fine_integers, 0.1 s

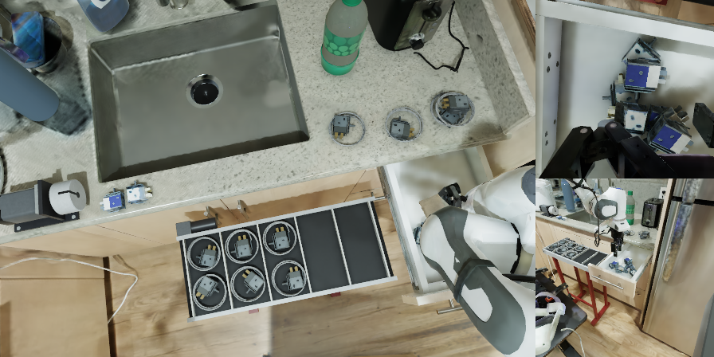R 550 -178 -17, 0 0 -100, 95 32 0, 66. Camera 444 181 850, 26 5 -97, -4 -100 -6
54992,-17751,-1715,-18340,-25496,23,6622

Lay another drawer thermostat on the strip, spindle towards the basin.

54659,-17247,-2081,-18981,-25026,16,7800
